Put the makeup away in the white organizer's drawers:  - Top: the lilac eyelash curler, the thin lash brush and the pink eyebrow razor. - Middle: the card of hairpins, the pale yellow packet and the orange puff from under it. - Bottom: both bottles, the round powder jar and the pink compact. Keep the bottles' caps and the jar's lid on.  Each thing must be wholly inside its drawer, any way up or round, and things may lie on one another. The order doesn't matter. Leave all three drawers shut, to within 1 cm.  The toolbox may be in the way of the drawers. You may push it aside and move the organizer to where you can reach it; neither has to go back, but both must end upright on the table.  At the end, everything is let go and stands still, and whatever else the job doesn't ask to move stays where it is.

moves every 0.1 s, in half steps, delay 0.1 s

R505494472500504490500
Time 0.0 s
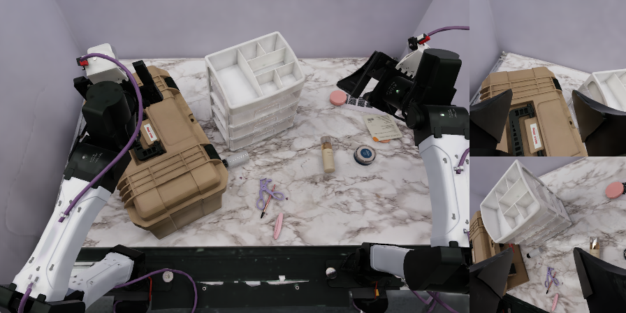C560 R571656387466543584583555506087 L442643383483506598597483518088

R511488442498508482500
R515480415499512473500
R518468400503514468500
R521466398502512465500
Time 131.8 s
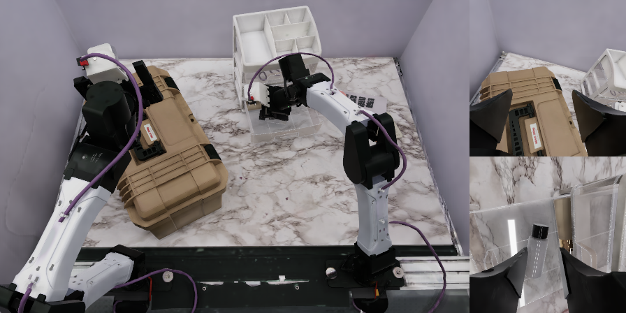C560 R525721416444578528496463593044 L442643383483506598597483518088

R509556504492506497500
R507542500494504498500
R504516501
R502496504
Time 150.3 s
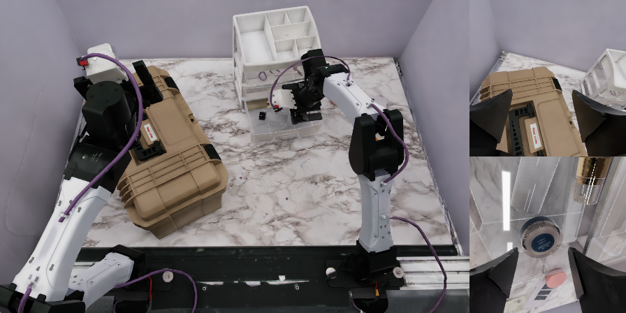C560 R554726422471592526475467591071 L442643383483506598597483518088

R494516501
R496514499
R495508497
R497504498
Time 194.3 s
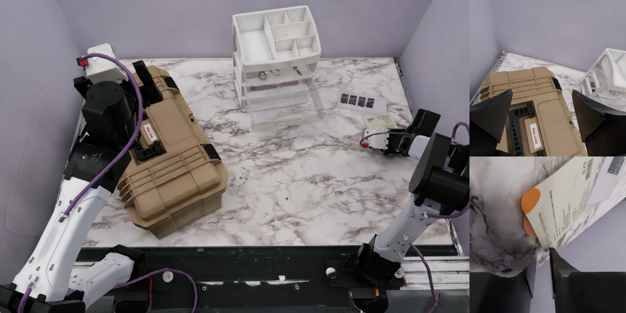C560 R632737401503576565501435576016 L442643383483506598597483517088

R495508514502502504492
R496506512
R495506511502502504493
R496506512
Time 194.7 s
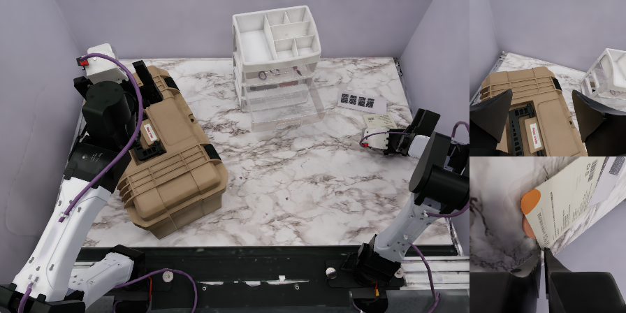C560 R632737401503576564501436576002 L442643383483506598597483517088

R495506511
R495506511
R496506512
R496506512
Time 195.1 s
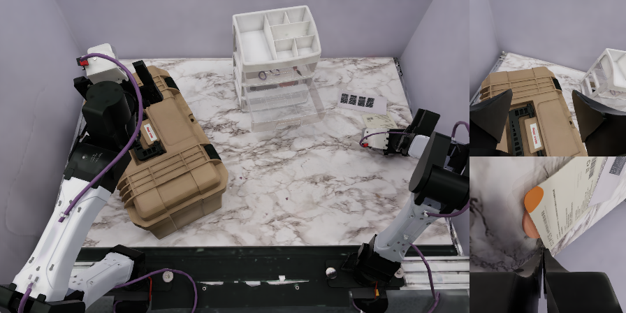C560 R632737401502577564502436577000 L442643383483506598597483517088

R495500514
R496492509
R495486507
R497474508
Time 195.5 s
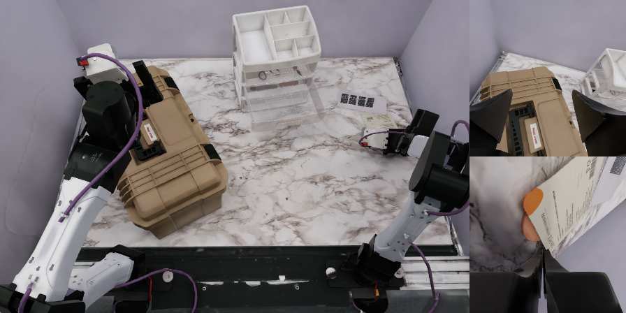C560 R632738402503576565503435576000 L442643383483506598597483517088

R496460509
R497442515
R498426520
R500412529
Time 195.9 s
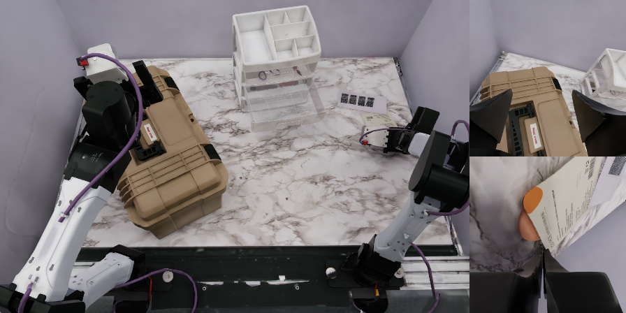C560 R632736403501577563504437577000 L442643383483506598597483517088

R500404532
R501410534
R499420533
R499424519
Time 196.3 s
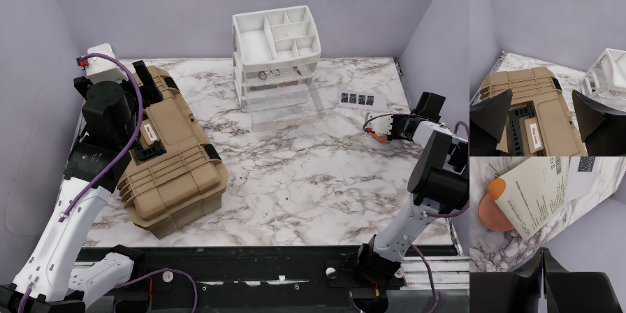C560 R633725410501576565503435576000 L442643383483506598597483517088

R498426506
R500448493
R500460490
R501464491
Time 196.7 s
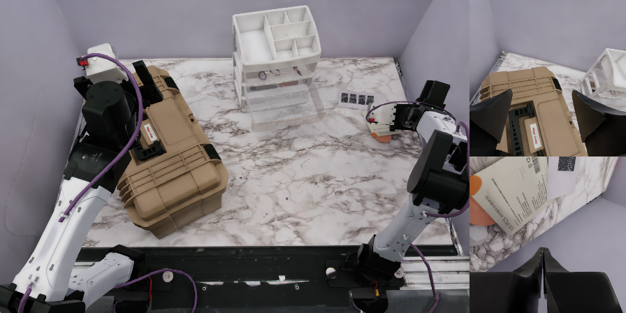C560 R632720411500576564504436576000 L442643383483506598597483517088

R502462494
R503460499505500493500
R504458501505500493500
R505460503506500495500
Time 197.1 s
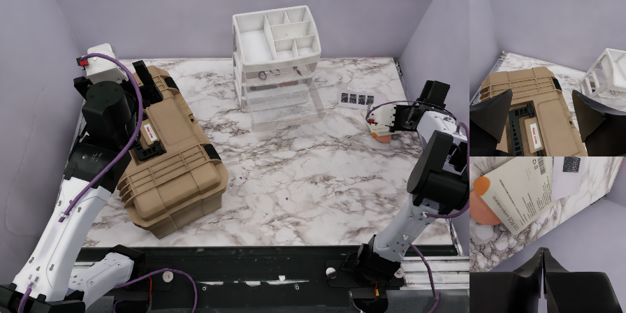C560 R632720410500578563504437577000 L442643383483506598597483517088

R505470503503500495500
R503490499
R499506497
R499510497
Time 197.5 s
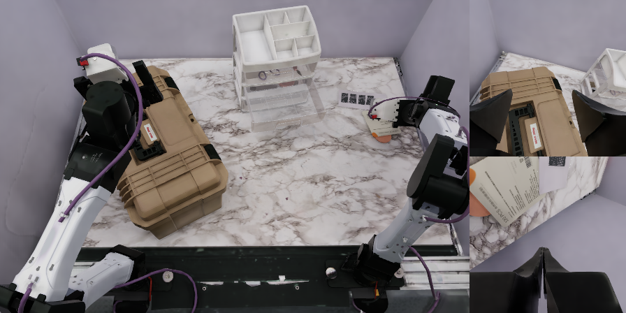C560 R633715411502576566503434575000 L442643383483506598597483517088

R498510499
R500508500
R500508500
R500508500
R500508500
R500508500
R500508500
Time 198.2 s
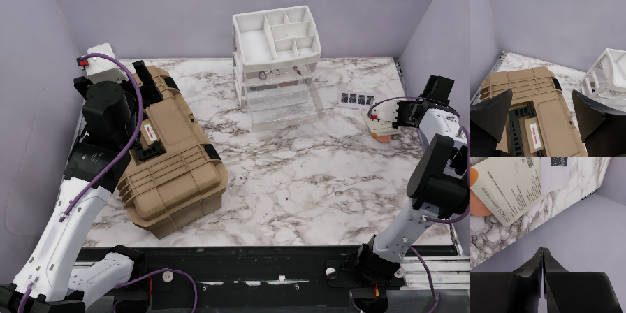C560 R632715411502576565503435576000 L442643383483506598597483517088

R500508500
R500508500
R500508500
R500506500
R500506500
R500506500
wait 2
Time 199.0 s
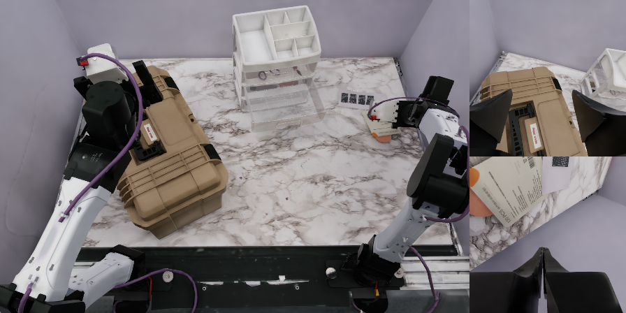C560 R632716411502576565503435576000 L442643383483506598597483517088

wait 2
R485518480502500501514
R470536462502498501508
R462544452502498501507
R460524453506498499507
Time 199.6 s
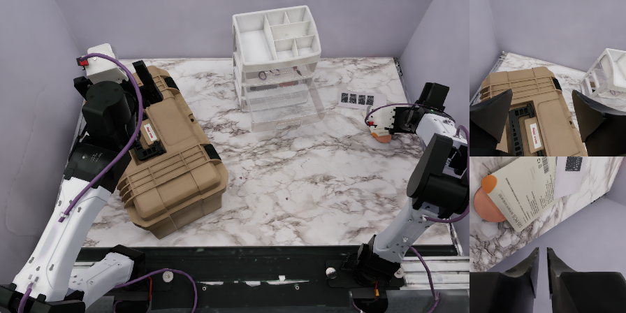C560 R630723406500579562503438579009 L442643383483506598597483517088

R467492470513498495510
R474482475516498494508
R479484478513500495500
R487486487512502496500
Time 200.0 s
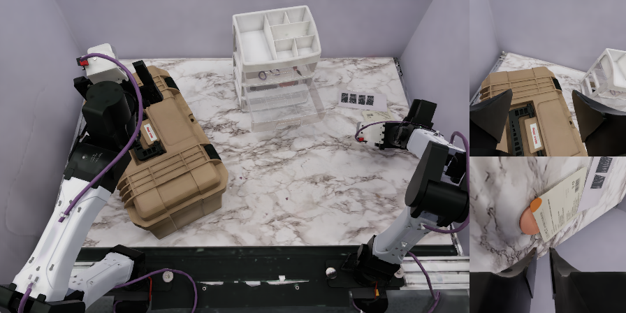C560 R624728399499579561502439579017 L442643383483506598597483517088

R491490492509502497500
R492492494509502497500
R493494493508502498500
R493494493508502498500
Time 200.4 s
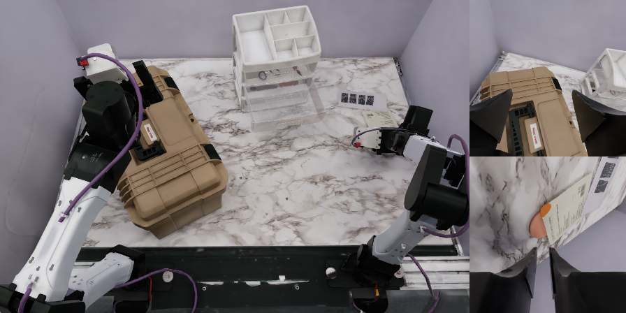C560 R622731397498578562500438578017 L442643383483506598597483517088

R493492495508502498500
R492490497508502498500
R492492497508502498500
R495488497508502498500
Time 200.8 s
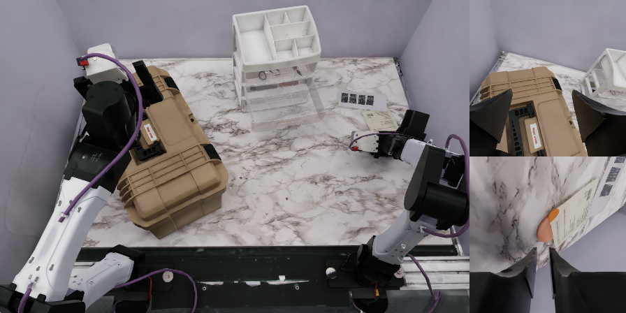C560 R621733396498578563500437578017 L442643383483506598597483517088

R498486499507504497500
R500482500506504499500
R500480500506504499500
R500480500506504499500
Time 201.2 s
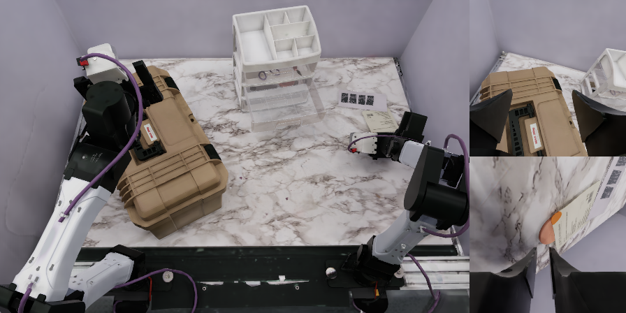C560 R620733395498578563499437578017 L442643383483506598597483517088

R500482500506504499500
R500484500506504499500
R501490498
hold
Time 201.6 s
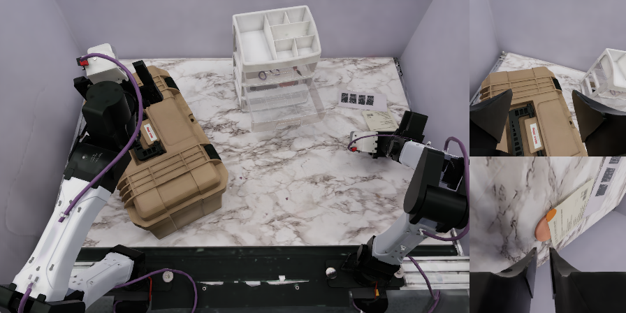C560 R620731396500576565499435576017 L442643383483506598597483517088

hold
hold
hold
R501510498
